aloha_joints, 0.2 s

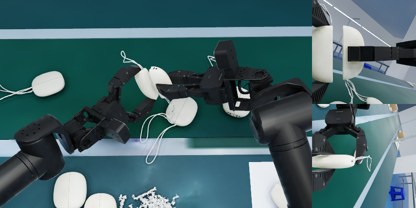R joints -28 -20 14 -100 -12 50 57, 566 -28 179, 32 84 -43, 89 -42 -15, 28. L joints -43 40 -65 -83 -12 -9 11, 598 10 154, 74 -67 0, -30 -33 -89, 101. Camera 111 -6 861, 50 0 -87, -1 -100 0
[-0.743, 0.702, -1.127, -1.452, -0.213, -0.164, 0.192, 0.94, -0.489, -0.351, 0.246, -1.746, -0.211, 0.874, 1.001, 0.26]

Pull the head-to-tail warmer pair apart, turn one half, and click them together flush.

[-0.743, 0.702, -1.127, -1.452, -0.213, -0.164, 0.192, 0.56, -0.485, -0.390, 0.255, -1.759, -0.255, 0.864, 0.988, 0.00]
